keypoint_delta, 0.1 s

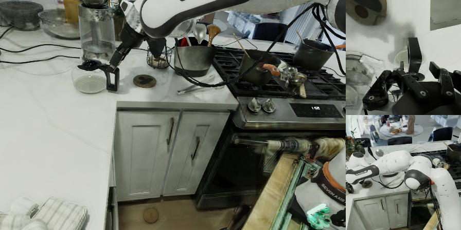R -161 334 648, -48 88 5, -11 0 -99, 62. Camera 445, 9 63 77, 99 -15 0

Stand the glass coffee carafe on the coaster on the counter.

R483511503496498496496498505
